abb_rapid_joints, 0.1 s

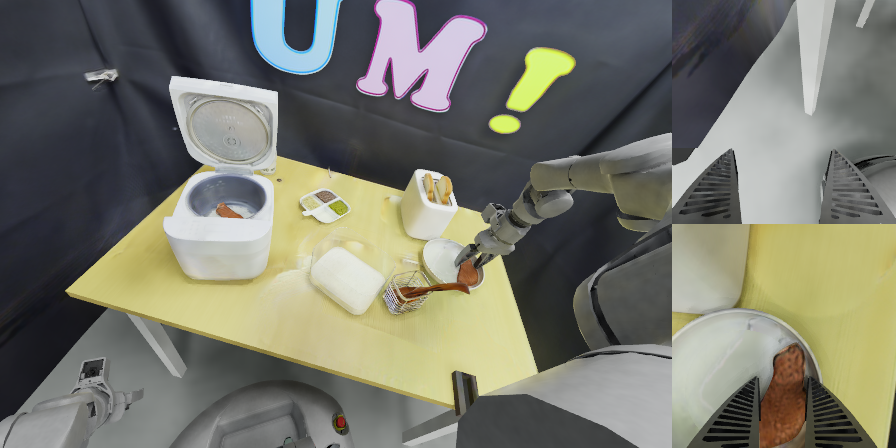R joints 48 -69 -149 -46 104 -46 25, 400 -693 26, 13 -5 -99, -30 -95 1, 60. L joints 72 4 -4 -98 4 55 2, 340 343 -227, 35 18 -92, 4 -98 -18, 119. Base. Head -21 46. Camera 53 3 656, 64 -34 -69, -30 -94 18
T_ROB_R: MoveAbsJ [48.0,-68.5,-149.5,-45.7,104.1,-45.9,24.6], vmax, fine, tool0;
T_ROB_R: g_MoveTo 59.9;
T_ROB_L: MoveAbsJ [71.7,3.7,-4.3,-97.6,3.9,55.1,1.6], vmax, fine, tool0;
T_ROB_L: g_MoveTo 119.1;
Set_base [0.0,0.0,0.0];
Set_head [-20.6,46.3];

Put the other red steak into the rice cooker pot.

T_ROB_R: MoveAbsJ [47.4,-68.3,-149.2,-45.3,104.5,-45.5,24.8], vmax, fine, tool0;
T_ROB_R: g_MoveTo 60.5;
